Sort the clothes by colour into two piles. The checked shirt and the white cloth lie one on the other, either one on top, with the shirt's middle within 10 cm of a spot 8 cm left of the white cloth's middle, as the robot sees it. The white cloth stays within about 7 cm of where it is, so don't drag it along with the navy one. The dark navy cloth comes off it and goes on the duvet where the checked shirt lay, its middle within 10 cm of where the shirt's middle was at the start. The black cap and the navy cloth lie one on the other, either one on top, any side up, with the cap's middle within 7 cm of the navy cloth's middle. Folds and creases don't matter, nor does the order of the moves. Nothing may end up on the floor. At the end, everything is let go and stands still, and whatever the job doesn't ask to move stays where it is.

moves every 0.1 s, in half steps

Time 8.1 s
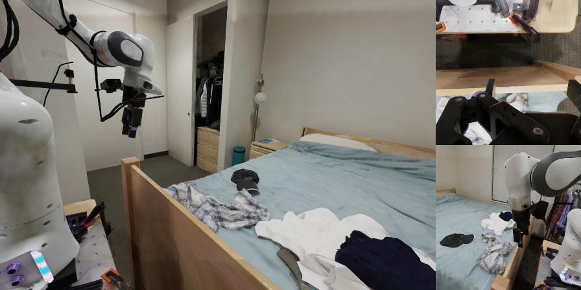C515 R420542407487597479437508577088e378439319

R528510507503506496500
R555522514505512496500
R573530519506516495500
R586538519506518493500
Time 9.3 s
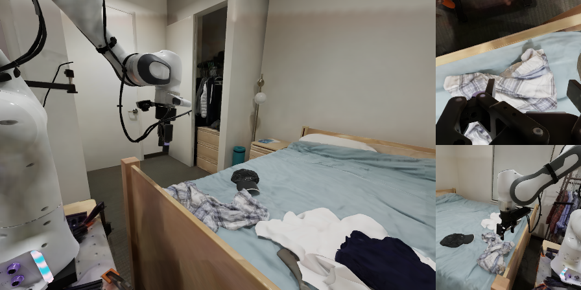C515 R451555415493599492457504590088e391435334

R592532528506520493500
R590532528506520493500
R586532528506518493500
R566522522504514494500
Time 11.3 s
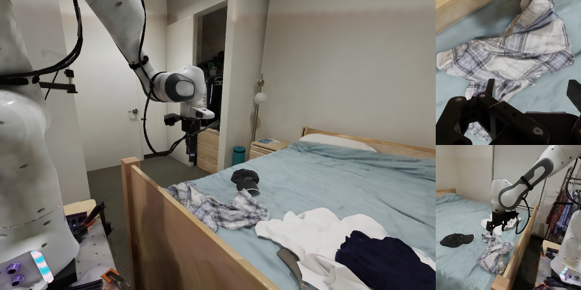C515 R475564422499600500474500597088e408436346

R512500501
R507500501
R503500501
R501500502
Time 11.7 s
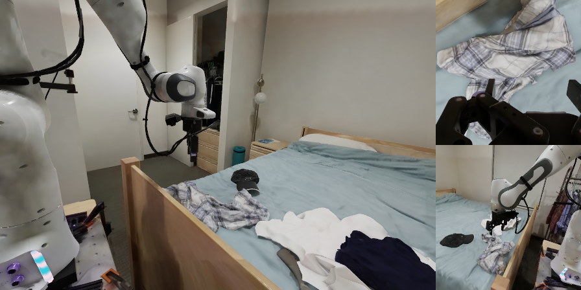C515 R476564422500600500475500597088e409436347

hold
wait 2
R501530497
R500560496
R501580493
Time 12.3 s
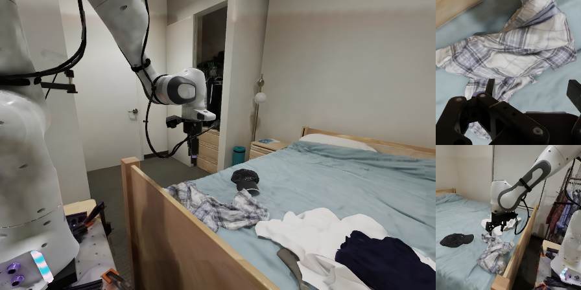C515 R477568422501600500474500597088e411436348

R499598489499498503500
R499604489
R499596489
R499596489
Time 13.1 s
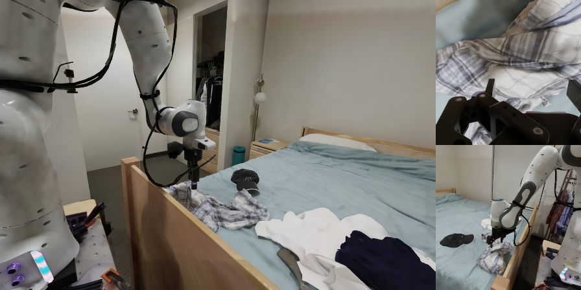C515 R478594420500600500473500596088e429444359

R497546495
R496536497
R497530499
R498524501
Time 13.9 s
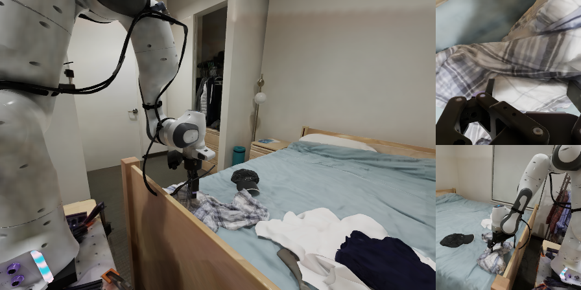C515 R478603419499600500473500596088e434448363

R499516503
R499510503
R498506501
R498504501500500500460
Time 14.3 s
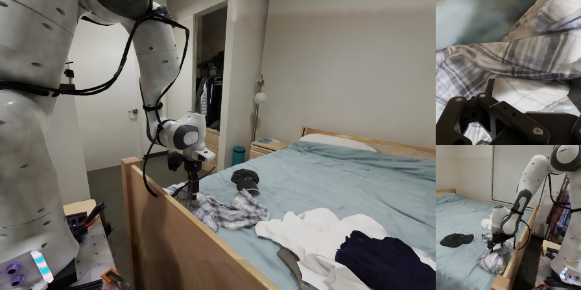C515 R478604419499600500473500596087e435448364

R498504501500500500460
R497504499500500500460
R497506493498500501460
R498508486496502502460
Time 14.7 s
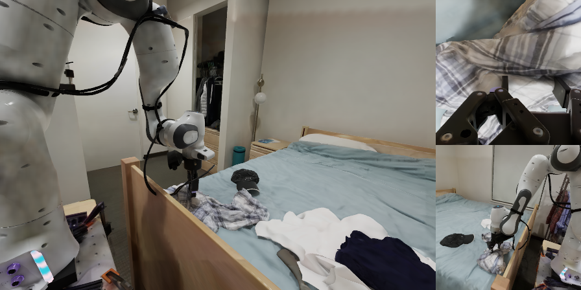C515 R478603422501600502472498596054e435448364

R499510478496502502460
R497512475496502502460
R493512477495500503460
R490512478495500504469
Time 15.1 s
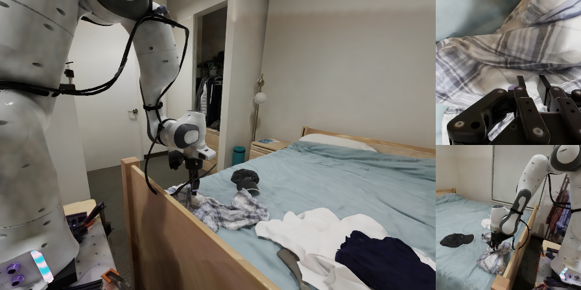C515 R479603422501600502473498596018e435449364

R488512479495500504478
R484514479495498504487
R484514479495498504491
R484514479495498504491
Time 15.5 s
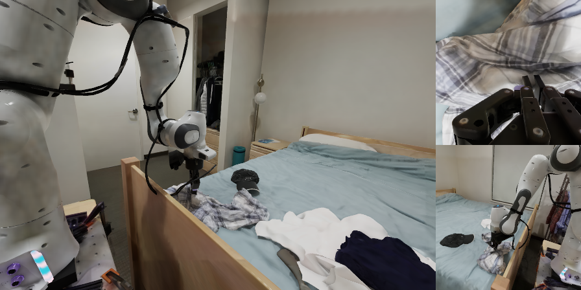C515 R480603422501600502473498596010e435449364

R484514479495498504491
R484512479
R484512481
R484512481
R484512481
R484512481
R484512481
R484512481
R484512481
R484512481
R484512481
R484512481
R484512481
R484512481
R484512481
R484512481
R484512481
R484512481
R484494481
R484476481
R484448481
R486422480
R487382482
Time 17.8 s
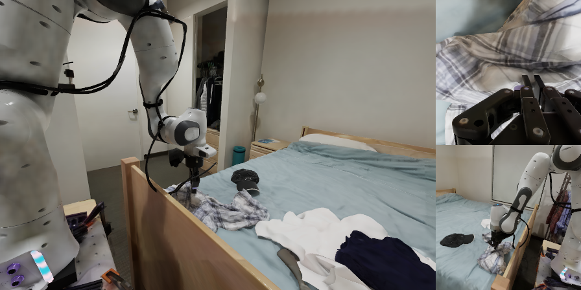C515 R479599421500600500473500596010e432446362

R491348485
R491320486
R492352488
R493346490
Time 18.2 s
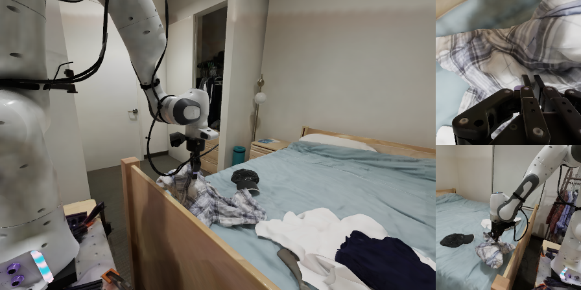C515 R480581420499600499474501597010e421440354

R491342491
R492328493
R502312495504490498491
R502352499505490497491
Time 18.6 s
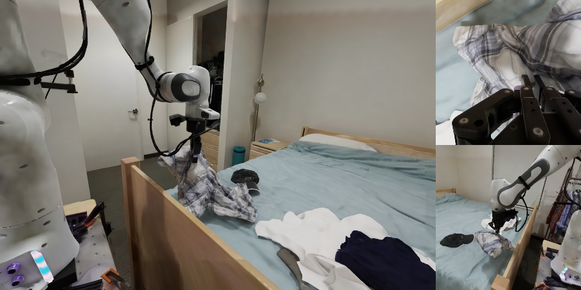C515 R480562419499600498473502596010e410436346

R507350497505484496491
R521352488503472496491
R536338483503464496491
R562334471502458495491
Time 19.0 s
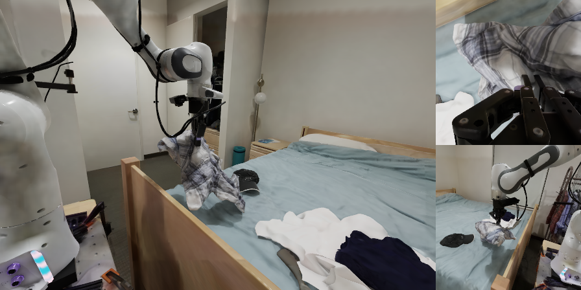C515 R483544417501600497463503593010e403435341

R582338462502454495491
R585366456501456493491
R586394458499460494491
R583416459499464494491
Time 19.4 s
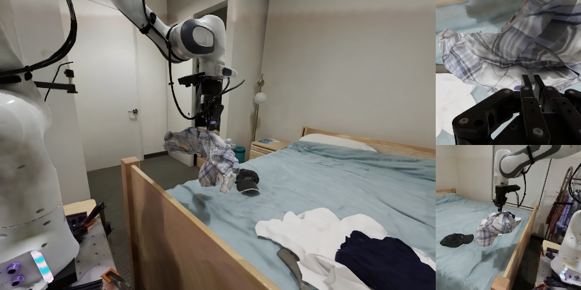C515 R494529411503600498448503585010e402434338

R561436474498472496491
R564448477498472496491
R572454475498470496491
R585454469500468496491
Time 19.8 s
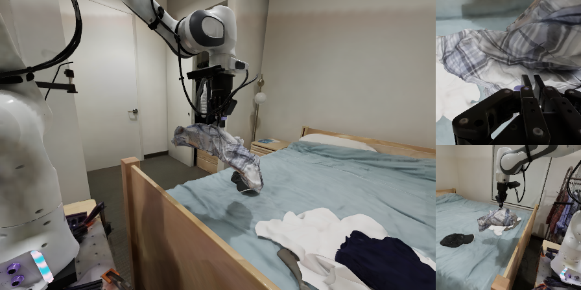C515 R505524405505600497437505577010e405435339

R570456474500474496491
R573460472500474496491
R576462473500472496491
R588464470499468494491
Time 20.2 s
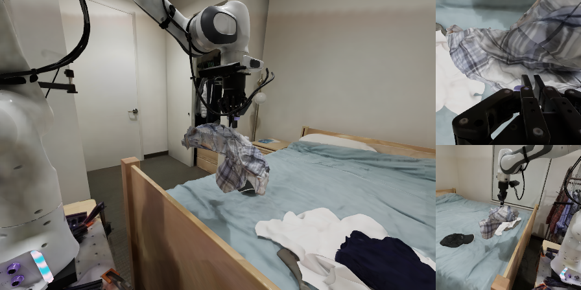C515 R515524399506600497429506570010e409435340

R575464476499474494491
R579466476499472494491
R586466475501470493491
R595466471501468493491
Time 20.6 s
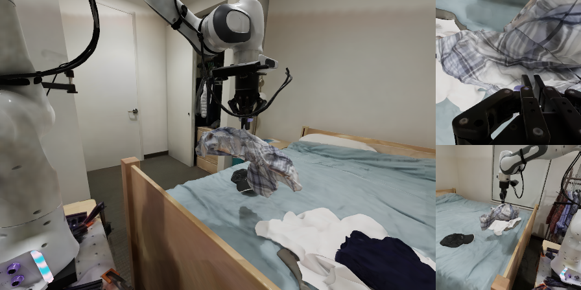C515 R525523393507600496421508561010e414436342

R581466480501474493491
R585468478501472493491
R589468478502470490491
R598466474502468490491
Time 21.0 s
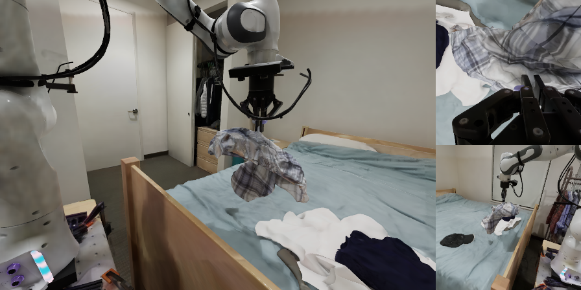C515 R535524387508600496415509552010e420437343

R584466481502474490491
R587466479502472490491
R592466479504470489491
R603466474504468489491
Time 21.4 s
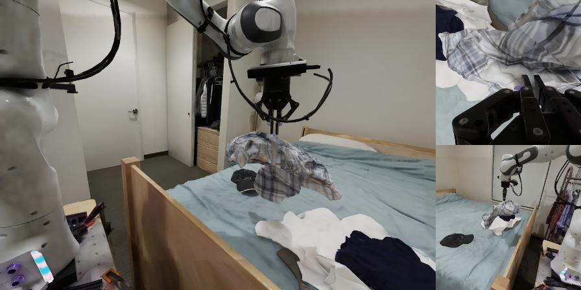C515 R545524382510599496410511542010e427440344

R586466482505474491491
R589466483506474493491
R592468484506470493491
R599466480506468493491
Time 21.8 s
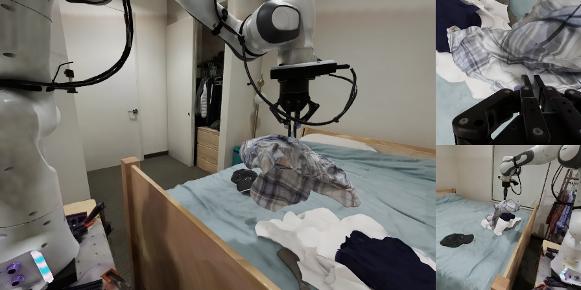C515 R556524376512599495406513531010e434442345

R583466488507474492491
R584474487507474492491
R588480485507470492491
R596484479506468493491
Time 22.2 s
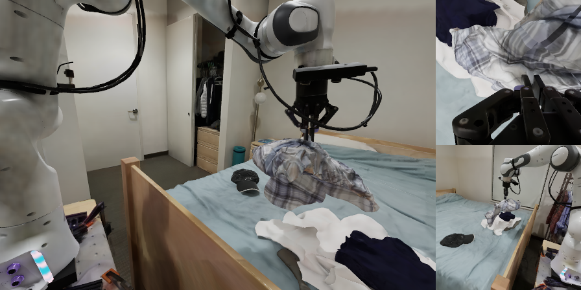C515 R566526371513599496403514520010e441446346

R584482485507474492491
R583496488507474492491
R582508491507472492491
R585518489507468490491
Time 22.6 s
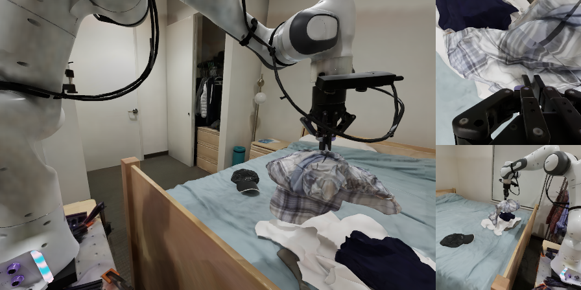C515 R576531365514599497401514509010e448451346

R571508496507474490491
R564520499509478491491
R559528503509480491491
R557538504509478491491
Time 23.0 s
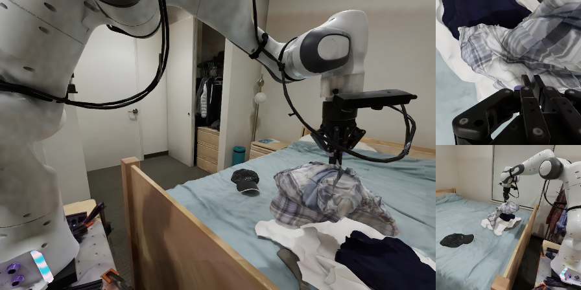C515 R582540362515599497401515500010e455457346

R549526506509482491491
R542534509509486491491
R536540512509490491491
R535550513510492493491
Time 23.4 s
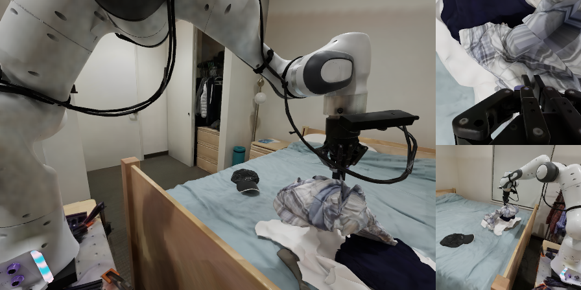C515 R586551361516599497401515496010e459461346

R527536511510494493491
R527542510510494493491
R526546508510494493491
R526556508512494492491
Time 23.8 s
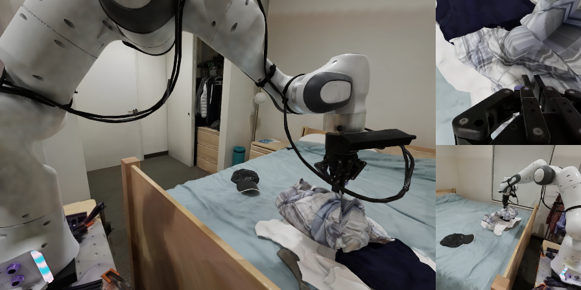C515 R587561361515599497401515496010e462465346

R525548511512496492491
R525546511510496493491
R525538511509496491491
R525532511509496491491
